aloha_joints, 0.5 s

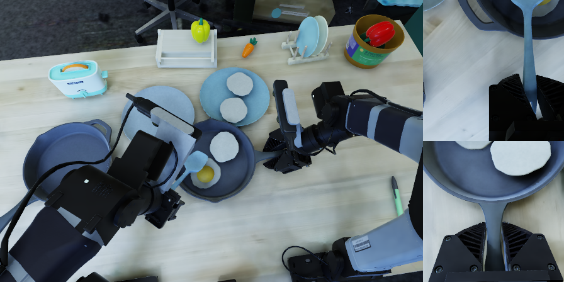R joints -5 99 52 -45 -41 -89, 273 -145 23, 2 66 -75, 100 -9 -4, 21. L joints -36 67 50 -59 1 5, 188 109 90, 18 -16 -97, -65 -76 0, 17. Camera 58 25 655, 41 -5 -91, -13 -99 0
[-0.622, 1.178, 0.871, -1.023, 0.025, 0.093, 0.18, -0.079, 1.726, 0.904, -0.782, -0.714, -1.552, 0.23]

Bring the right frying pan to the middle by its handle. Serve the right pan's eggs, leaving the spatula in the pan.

[-0.627, 1.198, 0.774, -0.852, -0.003, 0.025, 0.00, -0.074, 1.725, 0.903, -0.784, -0.715, -1.554, 0.00]
